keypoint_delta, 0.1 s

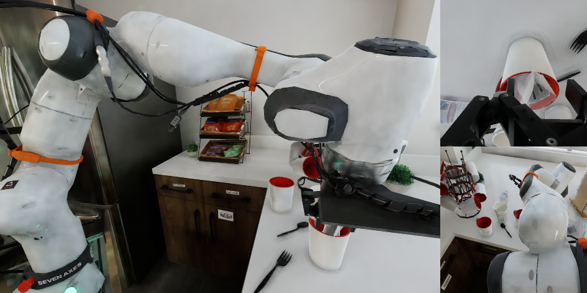R 232 277 328, 15 93 34, -95 3 31, 61. Camera 426, -1 27 96, 100 5 0

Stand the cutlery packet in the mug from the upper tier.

R499506500512496499503502499
